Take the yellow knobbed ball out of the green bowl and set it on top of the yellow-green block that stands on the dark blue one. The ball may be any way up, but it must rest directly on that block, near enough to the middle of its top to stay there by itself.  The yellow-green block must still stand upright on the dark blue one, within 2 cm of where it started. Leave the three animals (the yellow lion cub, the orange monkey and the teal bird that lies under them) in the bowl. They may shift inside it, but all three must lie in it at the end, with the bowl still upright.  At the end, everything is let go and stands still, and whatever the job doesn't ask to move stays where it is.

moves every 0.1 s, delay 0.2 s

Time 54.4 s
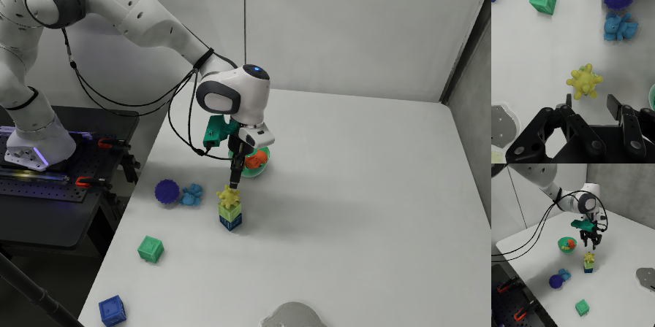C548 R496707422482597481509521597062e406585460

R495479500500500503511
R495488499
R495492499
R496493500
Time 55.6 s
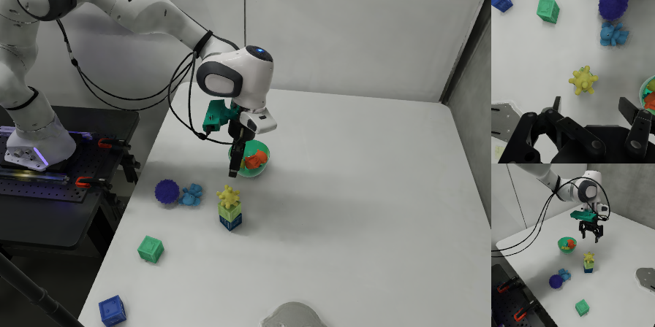C548 R495697423480596481509521597087e403581461

hold
hold
hold
hold
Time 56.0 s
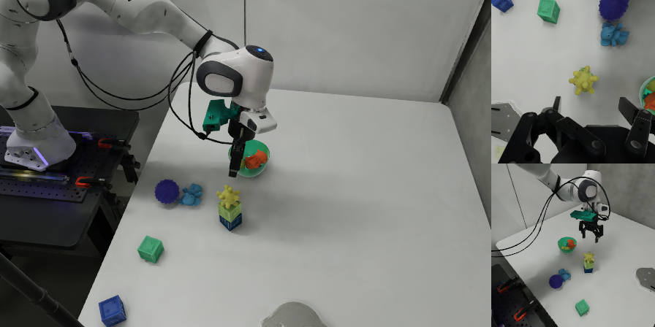C548 R495696423480596481509521597087e403581461

hold
hold
hold
hold
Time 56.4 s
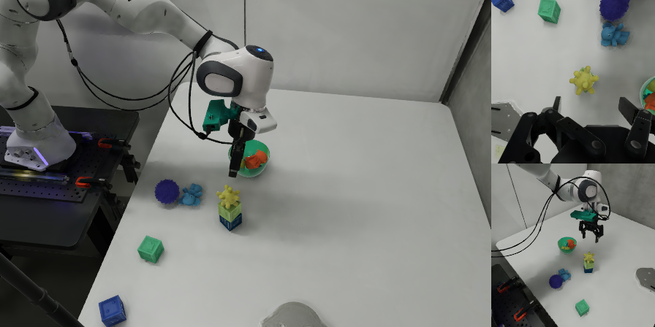C548 R495696423480596481509521597087e403581461

hold
hold
hold
hold
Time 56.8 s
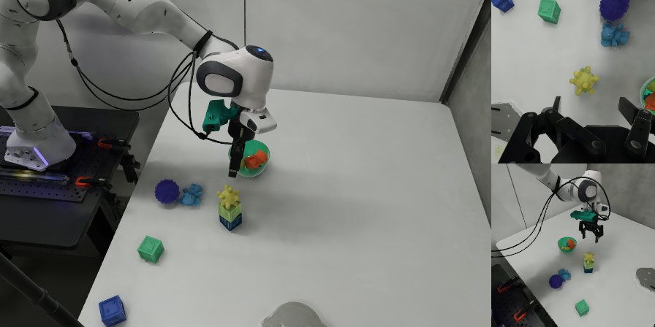C548 R495697423480596481508521597087e403581461

done
